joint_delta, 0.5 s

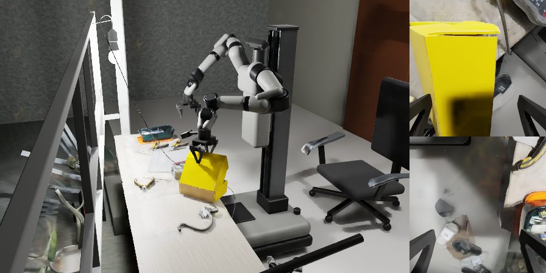R joints -62 105 -83 -131 -5 15 -54, 242 -350 139, -1 2 -100, 100 -1 -1, 89. L joints -33 72 -35 -133 9 82 -58, 386 279 145, 3 0 -100, -78 -63 -2, 90. Camera 939 1749 816, -33 -88 -34, -93 36 0

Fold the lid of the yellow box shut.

L594470489514568486663501
